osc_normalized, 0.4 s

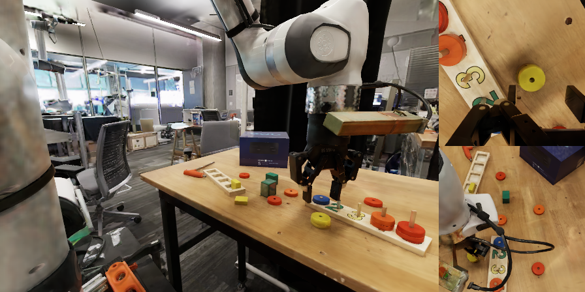R 461 -142 65, -1 0 -100, -85 52 1, 54. Camera 64 -299 254, 62 75 -21, 77 -64 -2

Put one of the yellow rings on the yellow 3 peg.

[-0.002, 0.001, -0.009, 0.000, 0.000, 0.000, -0.32]
